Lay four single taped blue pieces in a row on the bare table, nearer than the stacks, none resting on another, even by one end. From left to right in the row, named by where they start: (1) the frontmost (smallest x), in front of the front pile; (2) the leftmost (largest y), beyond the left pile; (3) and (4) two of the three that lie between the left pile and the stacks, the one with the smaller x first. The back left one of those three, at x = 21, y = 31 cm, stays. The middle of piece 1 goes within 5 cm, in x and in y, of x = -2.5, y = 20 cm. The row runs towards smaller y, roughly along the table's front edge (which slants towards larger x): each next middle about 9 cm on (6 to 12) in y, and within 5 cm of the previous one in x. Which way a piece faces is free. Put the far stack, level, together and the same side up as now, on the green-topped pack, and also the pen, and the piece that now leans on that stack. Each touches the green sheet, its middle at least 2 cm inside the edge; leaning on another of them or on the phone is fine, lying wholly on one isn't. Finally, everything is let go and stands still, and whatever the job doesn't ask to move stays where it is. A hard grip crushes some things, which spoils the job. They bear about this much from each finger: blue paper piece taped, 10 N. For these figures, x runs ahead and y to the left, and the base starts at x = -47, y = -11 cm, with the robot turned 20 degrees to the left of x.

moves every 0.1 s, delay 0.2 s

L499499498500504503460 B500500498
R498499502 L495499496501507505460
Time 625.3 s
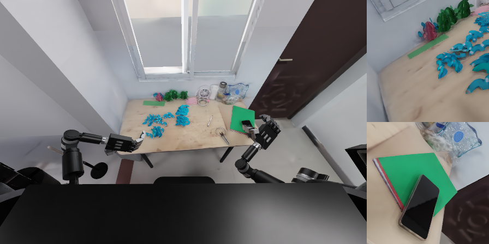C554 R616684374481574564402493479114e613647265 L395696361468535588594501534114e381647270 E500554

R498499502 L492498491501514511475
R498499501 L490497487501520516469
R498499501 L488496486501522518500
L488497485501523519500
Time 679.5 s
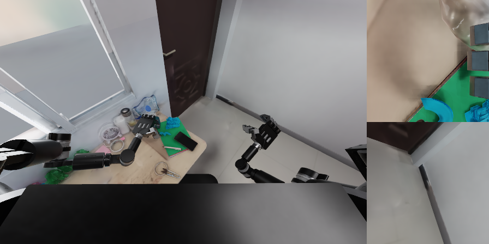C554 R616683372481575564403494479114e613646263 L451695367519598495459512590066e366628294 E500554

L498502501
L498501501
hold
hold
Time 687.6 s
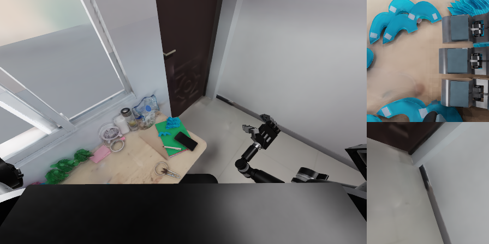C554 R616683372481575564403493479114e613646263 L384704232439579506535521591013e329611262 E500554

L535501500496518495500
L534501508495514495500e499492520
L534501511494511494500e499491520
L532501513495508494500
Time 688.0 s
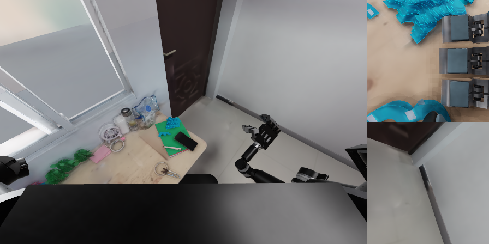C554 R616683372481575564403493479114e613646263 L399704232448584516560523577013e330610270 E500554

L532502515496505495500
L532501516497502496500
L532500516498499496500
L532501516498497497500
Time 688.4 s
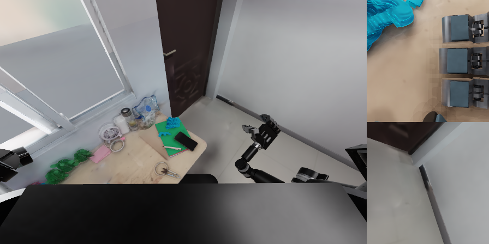C554 R616683372481575564403493479114e613646263 L411705237455588514567522571013e331609276 E500554

L531501516498496497500
L532500516498490496500
L532500516498485497500
L529500513499477497500
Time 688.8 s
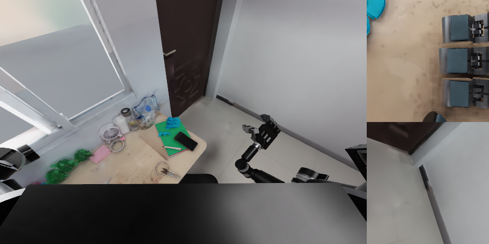C554 R616683372481575564403493479114e613646263 L426705245460591507562521576013e335615275 E500554

L525500511499470497500
L522500509499469498500
L518500508500469499500
L513500504500478499500
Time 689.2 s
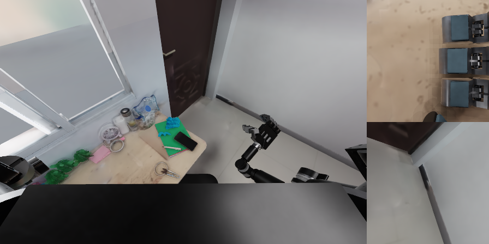C554 R616683372481575564403493479114e613646263 L438704251464593491528520594013e343625264 E500554

L509500501499486499500
L504500500500493499500
hold
hold
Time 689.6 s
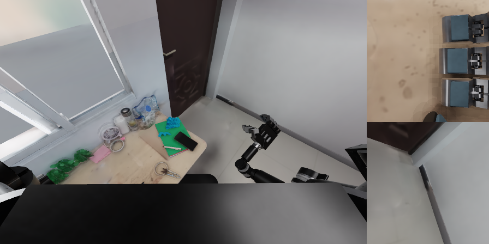C554 R616683372481575564403493479114e613646263 L442704253469593483505520598013e350631253 E500554

hold
hold
L500494500500501500524
L500487500500500500524
L498475499500499500506
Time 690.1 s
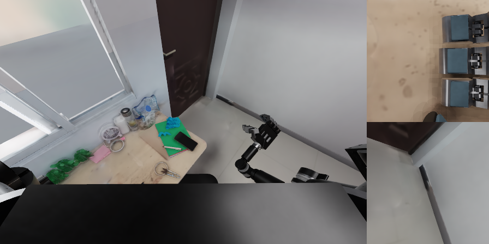C554 R616683372481575564403493479114e613646263 L442704253468593483505520598030e350631252 E500554

L494465497
L480463489500499499506
L467464482501498499505
L458465477502497499500
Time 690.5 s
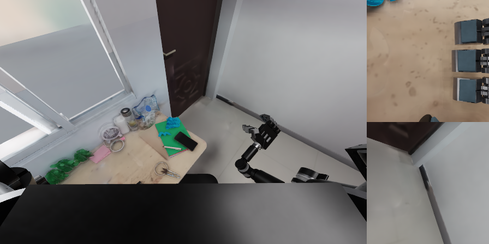C554 R616683372481575564403493479114e613646263 L438690251470594483504519598041e345627251 E500554

L452465474502496499500
L451464474502496499500
L452464475502497499500
L459470477502498500500
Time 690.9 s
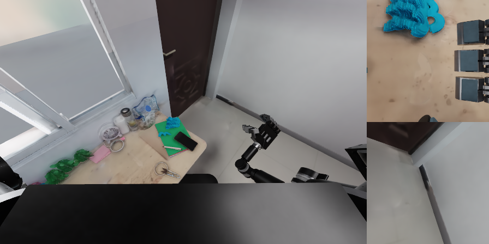C554 R616683372481575564403493478114e613646263 L421676242471595484499516599040e336619247 E500554

L466475481502498499500
L478483488
L487490493500499500500
L494495496
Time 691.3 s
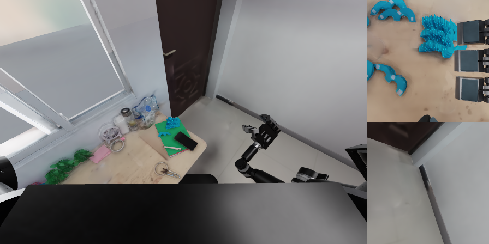C554 R616683372481575564403493478114e613646263 L404664232473595485496514599040e329611244 E500554

L499499499
hold
hold
L496505500500501501495
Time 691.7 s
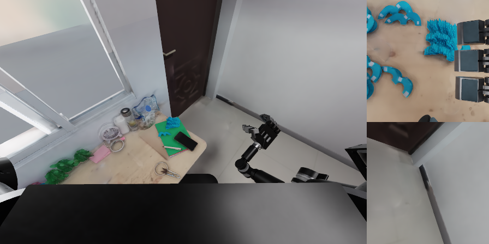C554 R616683372481575564403493478114e613646263 L403663232473595485495514599040e328609244 E500554

L492511500500503502495
L483523499498507504500
L476533499497510506500
L471539500497512508500
L469543500497513508500
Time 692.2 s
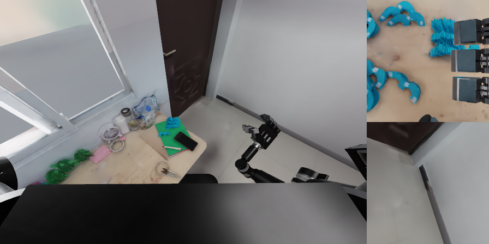C554 R616683372481575564403493478114e613646263 L397670231468594485502516599035e327608249 E500554

L471542501498511508500
L474539501498510507500
L486527501498506503500
L495518501
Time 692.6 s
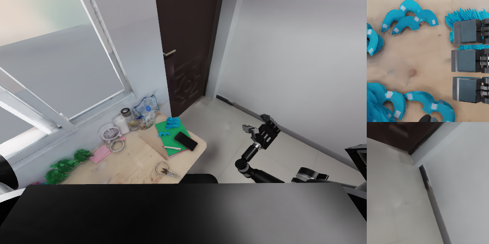C554 R616683372481575564403493478114e613646263 L385687230456589488517522596035e325606258 E500554

L499509500
L500502500
hold
hold
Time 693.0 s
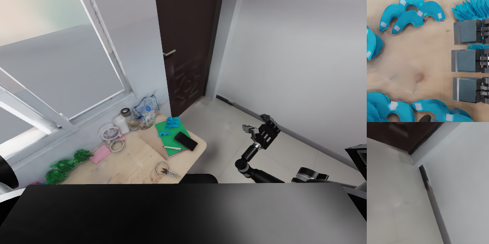C554 R616683372481575564403493479114e613646263 L382694230454588489520523595035e325607260 E500554

L500505500
L500509500
L500512500
L500514500
L500511500
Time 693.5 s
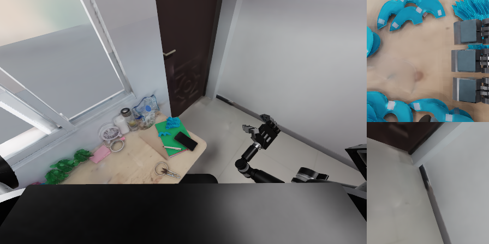C554 R616683372481575564403493479114e613646263 L382697230454588488520523595035e326608259 E500554

L501508500
L503508501500500501491
L505508503500500501491
L506509505500500500489
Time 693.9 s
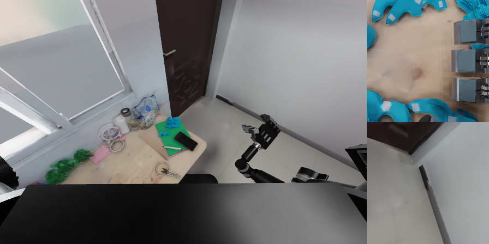C554 R616683372481575564403493479114e613646263 L383701230454588488520523595030e327609258 E500554

L507509506500500500488
L508505504500505500500
L510501502500509500500
L517500503501515500500
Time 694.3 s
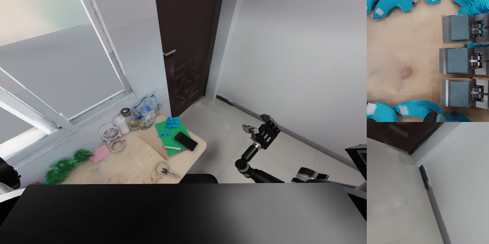C554 R616683372481575564403493478114e613646263 L386705232453587489522524595013e328610260 E500554

L524500504500521499500
L527500505499521499500
L526501505500519499500
L527501504500517498500
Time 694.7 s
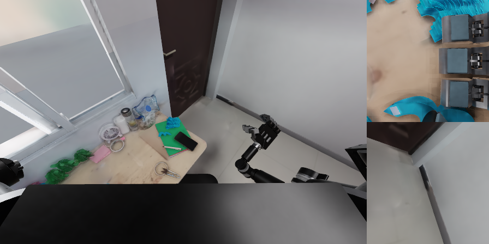C554 R616683372481575564403493479114e613646263 L393705233452588500544524587013e328609267 E500554

L527500504499515499500
L521500504499510499500
L515500503499506499500
L508500501500503500500
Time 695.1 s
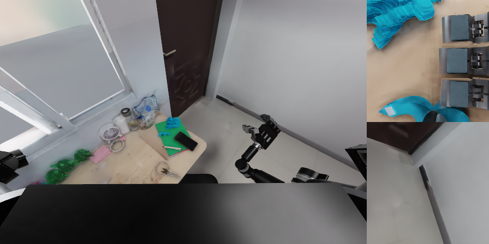C554 R616683372481575564403494479114e613646263 L406704235456589511565523573013e328607274 E500554

hold
hold
hold
hold
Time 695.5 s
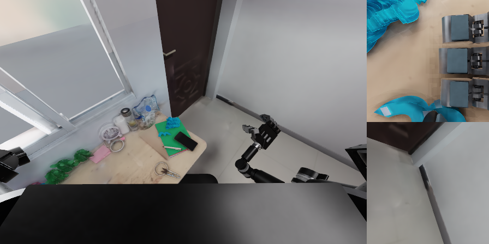C554 R616683372481575564403493479114e613646263 L407705235456589512567523571013e329607275 E500554

L495495499500500500516
L491491499500500500516
L487494502499485498506
L484498506498470496500
L493504504499481498489
L504509501500496500489
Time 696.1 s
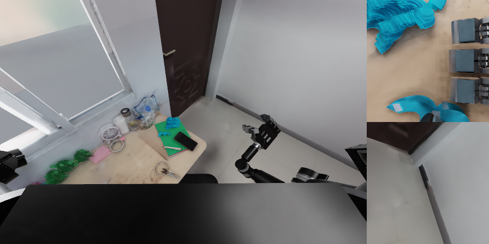C554 R616683372481575564403493479114e613646263 L403702237457590501550522584031e328607273 E500554

L507507502500500500495
L506504503500500500492
L503503502
hold
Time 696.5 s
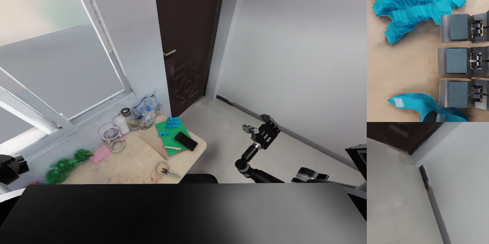C554 R616683372481575564403493479114e613646263 L404705237457590499547523585011e329610269 E500554

hold
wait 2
L504500499500505500500
L509500500500509501500
L520499502501516501500
